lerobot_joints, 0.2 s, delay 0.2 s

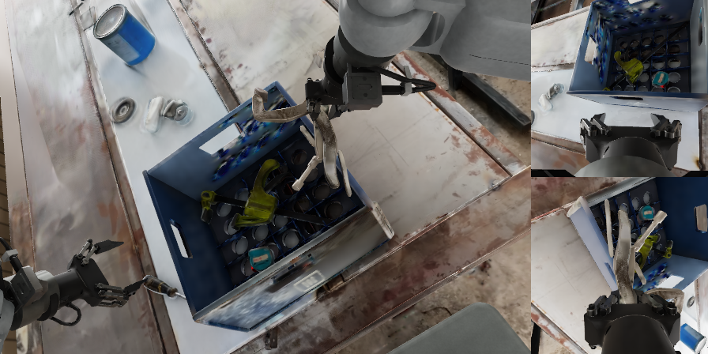R joints 60 36 -64 95 13 18 -78, 553 -146 301, 42 33 -85, 33 81 48, 28. L joints 76 53 -40 -88 -68 3 58, 536 308 300, 39 -31 -87, -92 -11 -37, 89. Camera 120 -111 863, 57 16 -81, -40 -81 -44
{"right_j1.pos": 59.9, "right_j2.pos": 36.3, "right_j3.pos": -64.3, "right_j4.pos": 94.6, "right_j5.pos": 12.7, "right_j6.pos": 17.9, "right_j7.pos": -78.3, "right_grip.pos": 31, "left_j1.pos": 75.5, "left_j2.pos": 52.6, "left_j3.pos": -40.5, "left_j4.pos": -87.5, "left_j5.pos": -67.5, "left_j6.pos": 2.6, "left_j7.pos": 57.7, "left_grip.pos": 99}

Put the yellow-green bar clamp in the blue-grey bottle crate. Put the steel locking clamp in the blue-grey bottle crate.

{"right_j1.pos": 62.2, "right_j2.pos": 59.0, "right_j3.pos": -68.2, "right_j4.pos": 81.3, "right_j5.pos": 15.3, "right_j6.pos": 16.1, "right_j7.pos": -77.3, "right_grip.pos": 0, "left_j1.pos": 86.9, "left_j2.pos": 51.6, "left_j3.pos": -41.5, "left_j4.pos": -80.1, "left_j5.pos": -45.2, "left_j6.pos": -18.3, "left_j7.pos": 55.7, "left_grip.pos": 85}
